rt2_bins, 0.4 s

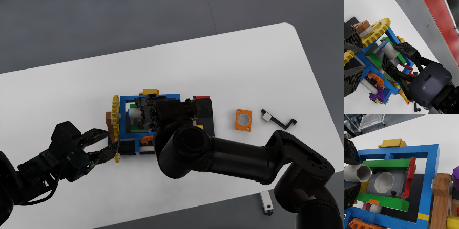R 527 3 180, 40 33 -86, -91 6 -40, 28. L 447 78 228, 45 -62 -64, -81 -59 0, 27. Camera 149 -28 1099, 36 -7 -93, -18 -98 0

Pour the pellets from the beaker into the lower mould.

0 128 125 126 159 126 128 214 128 128 128 128 128 128 180
